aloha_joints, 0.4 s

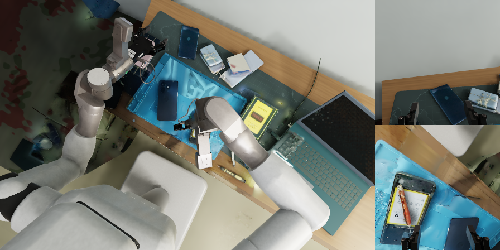R joints 78 30 -84 -99 -13 -56 78, 356 -15 87, -3 21 -98, -54 82 19, 70. L joints -10 10 2 -117 -11 52 -5, 570 215 190, 94 -19 -28, -19 -98 2, 70. Camera 220 -79 892, 17 8 -98, 44 -90 0
[-0.170, 0.178, 0.027, -2.033, -0.186, 0.911, -0.088, 1.00, 1.369, 0.516, -1.460, -1.720, -0.230, -0.983, 1.368, 1.00]

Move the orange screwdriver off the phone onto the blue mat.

[-0.170, 0.178, 0.027, -2.033, -0.186, 0.911, -0.088, 1.00, 1.488, 0.517, -1.602, -1.698, -0.269, -1.058, 1.388, 1.00]
